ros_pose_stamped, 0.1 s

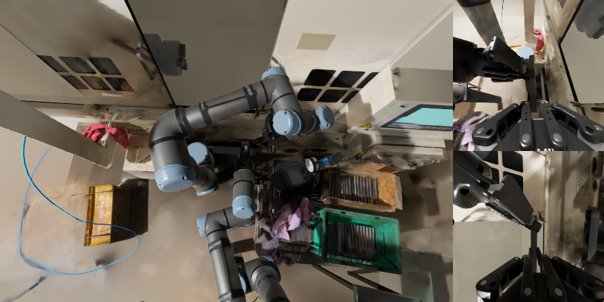R 213 239 389, 31 85 -43, -15 -40 -91, 15. L 275 227 385, -50 18 -85, 34 94 0, 16. Camera 57 -24 1258, 8 27 -96, 96 -28 0
right_pose: {position: {x: 0.2132, y: 0.2389, z: 0.3887}, orientation: {x: -0.831, y: 0.148, z: -0.093, w: 0.528}}
right_gripper: {position: 0.0148}
left_pose: {position: {x: 0.2747, y: 0.2269, z: 0.3854}, orientation: {x: -0.164, y: -0.946, z: -0.050, w: 0.274}}
left_gripper: {position: 0.0156}

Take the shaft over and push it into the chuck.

right_pose: {position: {x: 0.2131, y: 0.2388, z: 0.3883}, orientation: {x: -0.831, y: 0.148, z: -0.093, w: 0.528}}
right_gripper: {position: 0.0048}
left_pose: {position: {x: 0.2749, y: 0.2266, z: 0.3851}, orientation: {x: -0.165, y: -0.946, z: -0.049, w: 0.274}}
left_gripper: {position: 0.0004}
